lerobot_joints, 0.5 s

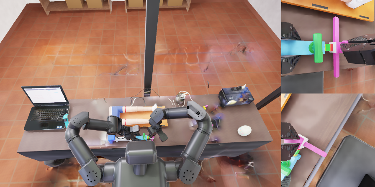R joints -119 -35 133 -118 19 -38 51, 297 -114 77, 0 0 -100, -51 86 0, 8. L joints -107 39 -132 -125 76 26 -3, 295 -3 23, 0 -50 -86, -100 -1 1, 30. Camera -82 -1 1339, 53 -2 -84, -4 -100 0
{"right_j1.pos": -119.0, "right_j2.pos": -35.0, "right_j3.pos": 133.1, "right_j4.pos": -118.4, "right_j5.pos": 19.0, "right_j6.pos": -38.4, "right_j7.pos": 50.6, "right_grip.pos": 7, "left_j1.pos": -107.3, "left_j2.pos": 38.8, "left_j3.pos": -132.5, "left_j4.pos": -125.1, "left_j5.pos": 76.2, "left_j6.pos": 26.0, "left_j7.pos": -2.9, "left_grip.pos": 28}

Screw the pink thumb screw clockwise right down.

{"right_j1.pos": -121.0, "right_j2.pos": -41.0, "right_j3.pos": 136.9, "right_j4.pos": -129.5, "right_j5.pos": 1.8, "right_j6.pos": -6.5, "right_j7.pos": 58.3, "right_grip.pos": 0, "left_j1.pos": -107.3, "left_j2.pos": 38.8, "left_j3.pos": -132.5, "left_j4.pos": -125.1, "left_j5.pos": 76.2, "left_j6.pos": 26.0, "left_j7.pos": -2.9, "left_grip.pos": 17}
